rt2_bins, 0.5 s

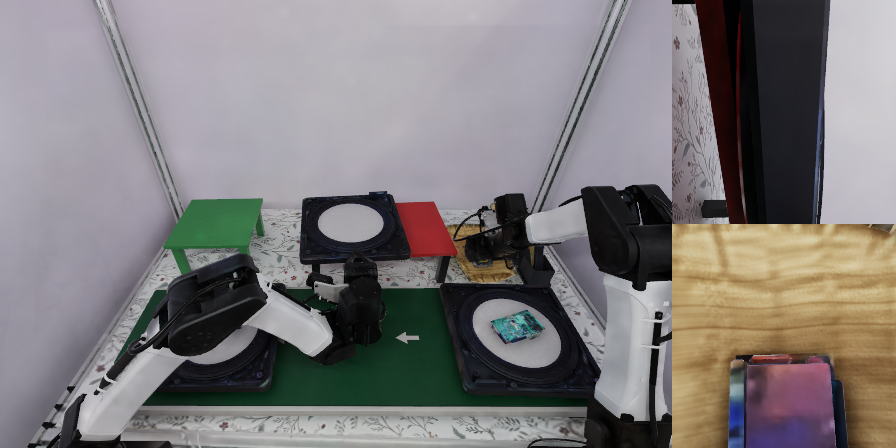R 507 -372 33, 63 4 -78, 7 -100 1, 75. L 360 -27 137, 100 6 1, -1 -1 100, 41. Camera -200 -4 667, 80 3 -60, 2 -100 -2

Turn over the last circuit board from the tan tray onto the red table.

0 128 129 128 128 128 128 39 128 128 128 128 128 128 133
